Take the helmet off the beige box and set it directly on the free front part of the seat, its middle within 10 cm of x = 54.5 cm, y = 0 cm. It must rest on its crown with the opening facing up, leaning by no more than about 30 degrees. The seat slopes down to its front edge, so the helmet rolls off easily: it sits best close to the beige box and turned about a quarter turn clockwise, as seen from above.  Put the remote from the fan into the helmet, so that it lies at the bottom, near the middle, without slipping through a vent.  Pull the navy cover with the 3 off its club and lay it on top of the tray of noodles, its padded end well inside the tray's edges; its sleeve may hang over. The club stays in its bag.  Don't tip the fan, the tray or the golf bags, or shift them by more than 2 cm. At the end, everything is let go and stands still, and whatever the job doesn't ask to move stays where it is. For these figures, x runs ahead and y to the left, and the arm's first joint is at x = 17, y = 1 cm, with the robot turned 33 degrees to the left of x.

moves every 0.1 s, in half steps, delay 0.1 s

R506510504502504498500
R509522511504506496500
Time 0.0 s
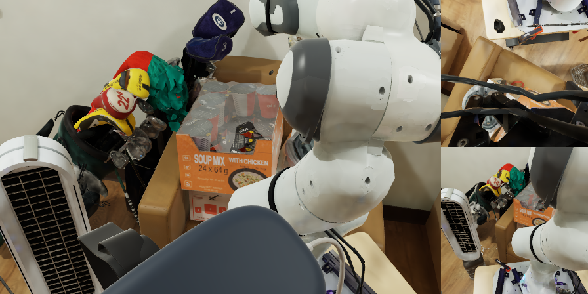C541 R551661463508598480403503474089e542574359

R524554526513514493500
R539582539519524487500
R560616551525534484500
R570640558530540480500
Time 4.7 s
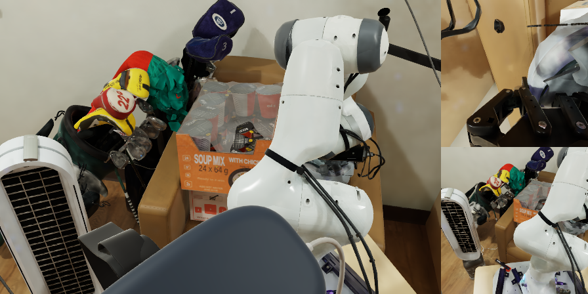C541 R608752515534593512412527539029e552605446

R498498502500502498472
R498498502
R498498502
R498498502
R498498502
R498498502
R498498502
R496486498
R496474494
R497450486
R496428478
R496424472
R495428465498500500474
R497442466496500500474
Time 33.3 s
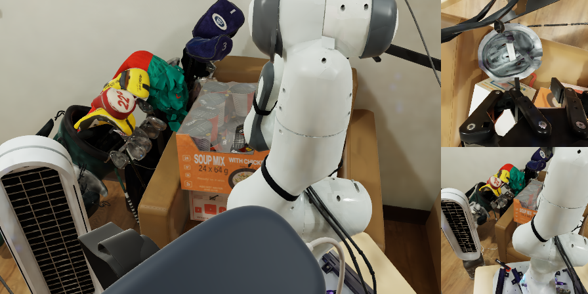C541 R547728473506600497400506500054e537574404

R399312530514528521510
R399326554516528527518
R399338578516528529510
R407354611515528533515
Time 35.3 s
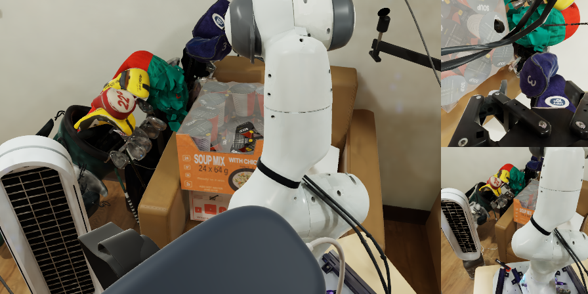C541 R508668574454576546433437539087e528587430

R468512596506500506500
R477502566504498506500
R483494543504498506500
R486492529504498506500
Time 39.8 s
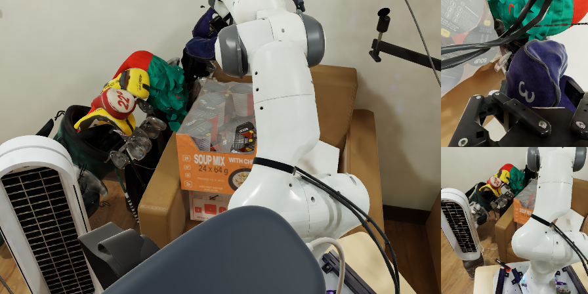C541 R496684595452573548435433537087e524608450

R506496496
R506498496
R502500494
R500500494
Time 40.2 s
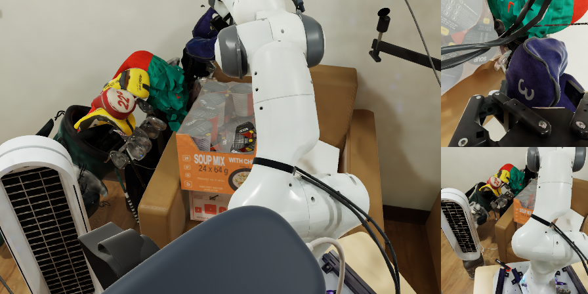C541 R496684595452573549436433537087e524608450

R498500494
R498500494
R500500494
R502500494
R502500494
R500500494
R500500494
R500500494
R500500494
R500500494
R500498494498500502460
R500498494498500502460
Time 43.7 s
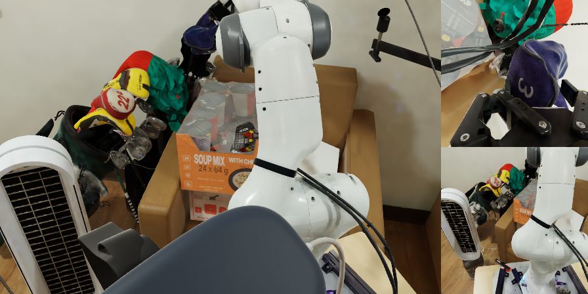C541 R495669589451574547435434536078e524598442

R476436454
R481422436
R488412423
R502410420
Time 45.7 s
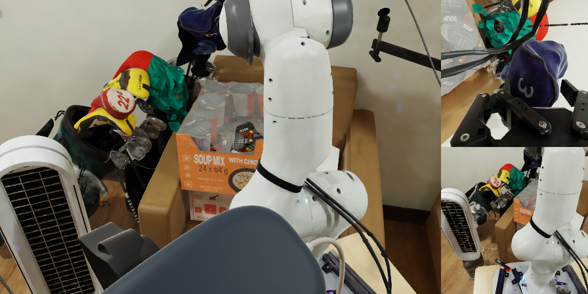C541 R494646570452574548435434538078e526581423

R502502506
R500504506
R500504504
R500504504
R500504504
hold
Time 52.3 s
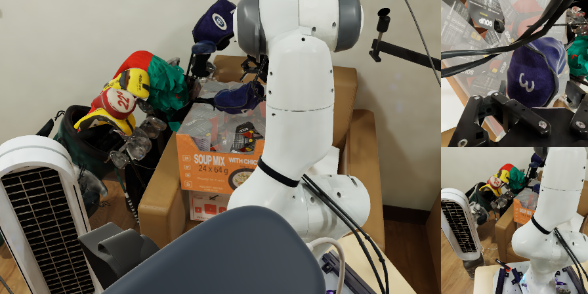C541 R523698545454586521430450551090e532585428

R532384420483486481500
R513386389472478468500
R495394367465472459500
R485406358463470455500
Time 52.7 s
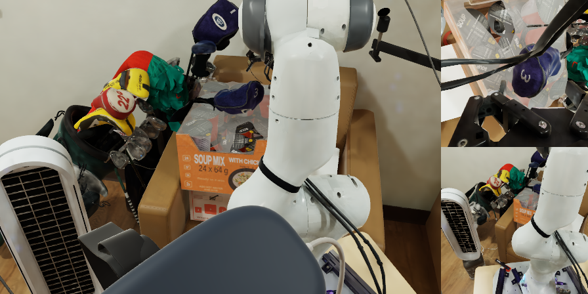C541 R527681534464593508419464546090e533579418

R483416360464470453500
R490430379469476457500
R498442396473480462500
R504458424480486470500
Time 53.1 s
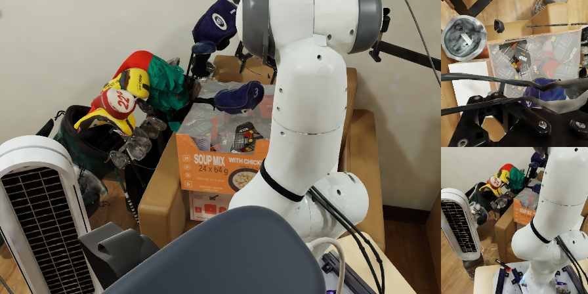C541 R524672518481598490408486537090e532575410

R506468444484492479500
R509480465489496485500
R512486479493500489500
R511488485497502492500
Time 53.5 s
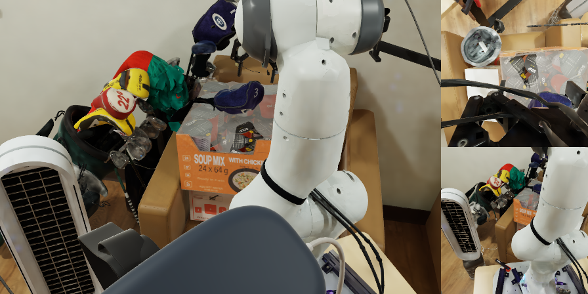C541 R523668511490598482405496532090e532574407

R509488489499502492500
R509488489499502492500
R509488489499502492500
R505490490498502494500
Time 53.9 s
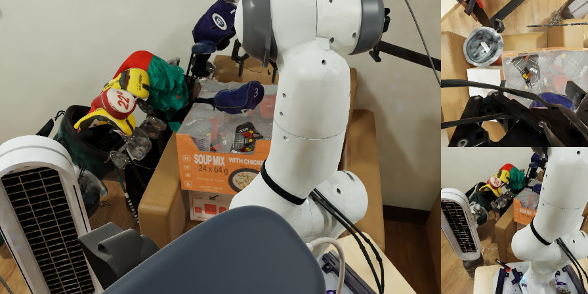C541 R524668510492598481405498532090e532574406

R503492492
R502496494
R504498498
R504502498
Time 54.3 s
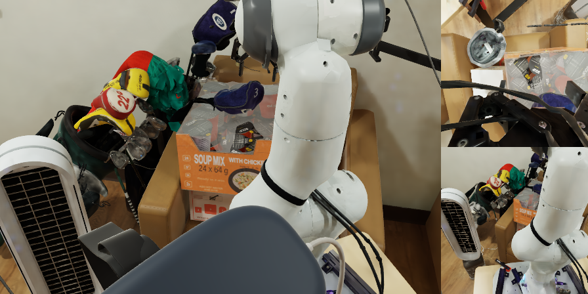C541 R524666509494598481405501532090e532574405

hold
hold
hold
R498504500
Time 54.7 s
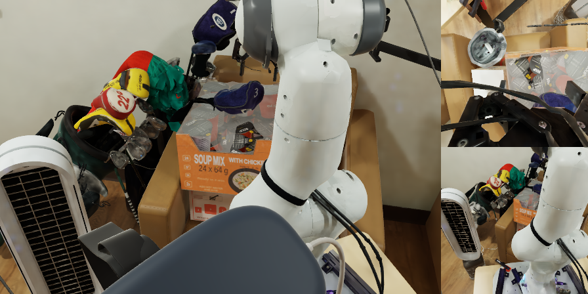C541 R525666509494598481406501533090e532574405

hold
hold
hold
hold
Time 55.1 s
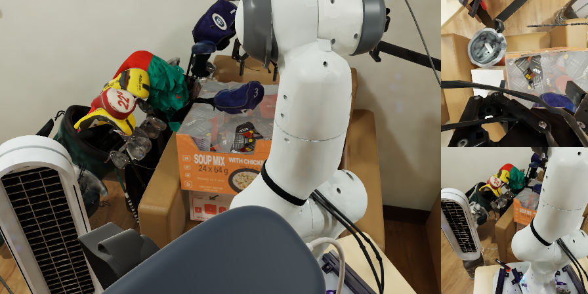C541 R524666509494598481405501533090e532574405

hold
hold
hold
hold
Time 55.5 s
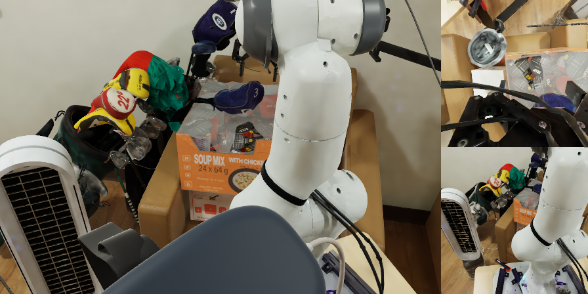C541 R524667509494598481405501533090e532574405

hold
hold
hold
hold
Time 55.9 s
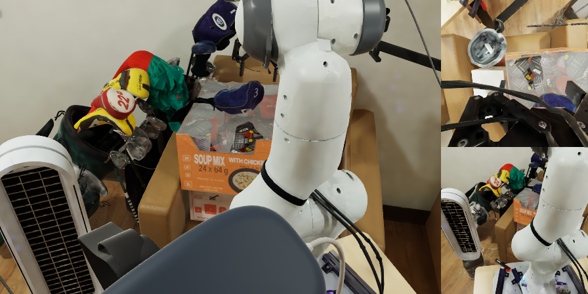C541 R524667509494598481405501533090e532574405

done
